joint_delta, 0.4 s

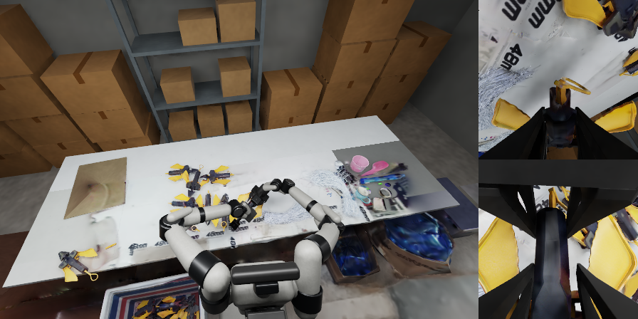R joints -43 38 -47 -88 -3 -29 -74, 443 -23 165, -22 58 -79, 64 70 33, 43. L joints -72 38 -86 -114 -90 -39 -44, 405 7 161, 52 -12 -84, 65 70 30, 31. Camera -109 60 1234, 63 -2 -77, -7 -100 -2

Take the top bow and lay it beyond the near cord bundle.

R504498497500493500505472 L501502500499494501506485
